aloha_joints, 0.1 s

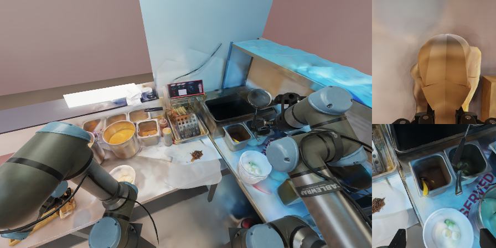R joints -74 -55 -110 -77 83 15, 380 -369 441, 50 -1 -87, -2 -100 0, 87. L joints -4 -97 -136 -37 88 223, 163 685 27, 0 1 -100, -69 72 0, 24. Camera -81 -22 935, 70 4 -71, 4 -100 -1
[-0.066, -1.691, -2.372, -0.639, 1.542, 3.884, 0.27, -1.291, -0.958, -1.922, -1.351, 1.445, 0.266, 1.00]

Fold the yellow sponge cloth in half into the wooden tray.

[-0.068, -1.640, -2.347, -0.713, 1.543, 3.853, 0.00, -1.291, -0.958, -1.922, -1.351, 1.445, 0.266, 1.00]
